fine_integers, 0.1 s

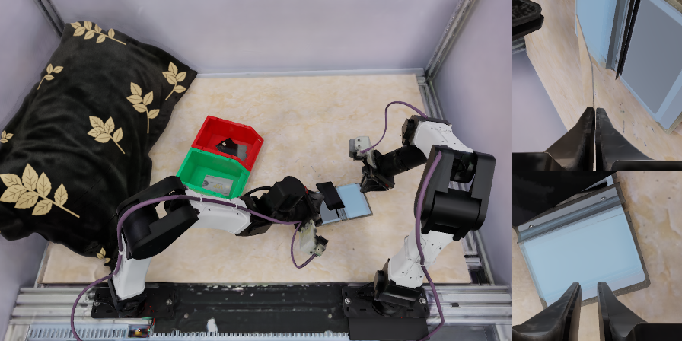R 288 -284 67, -1 69 -72, 99 -12 -12, 13. L 252 -168 70, 24 -81 -54, -20 50 -84, 1. Camera -161 -34 953, 49 4 -87, 0 -100 -4
28784,-28438,6728,-18944,-16032,-6334,1268,25198,-16792,6974,-4490,26166,-14467,95

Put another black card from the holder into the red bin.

28343,-28027,6420,-20535,-13246,-4751,1205,25608,-15934,11448,-7788,26179,-12667,0
